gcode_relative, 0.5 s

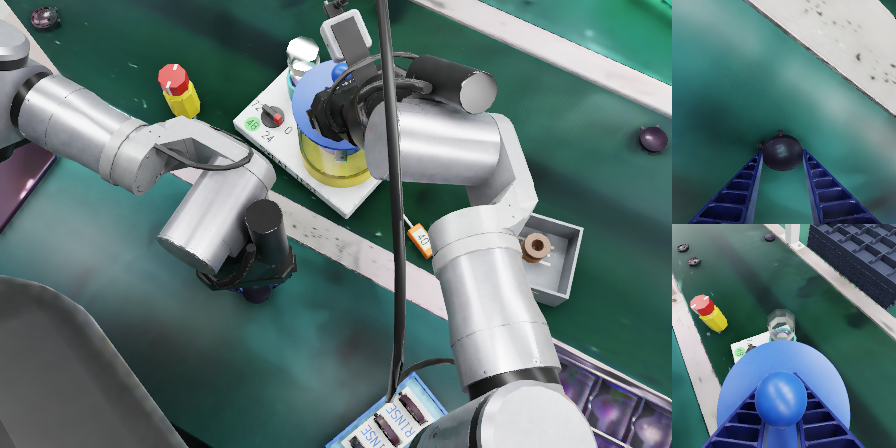R 461 243 175, 16 74 -66, 98 -22 0, 22. L 232 152 16, -1 -1 -100, 82 -57 0, 41. Camera 188 -68 869, 21 24 -95, 75 -66 0

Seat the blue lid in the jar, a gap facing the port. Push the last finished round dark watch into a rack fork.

T1 G91 G1 X-0.2 Y-0.1 Z19.4 A0.0 B-0.2 C0.0 S0.0
T2 G91 G1 X0.1 Y0.8 Z4.2 A0.0 B0.0 C0.0 S32.6
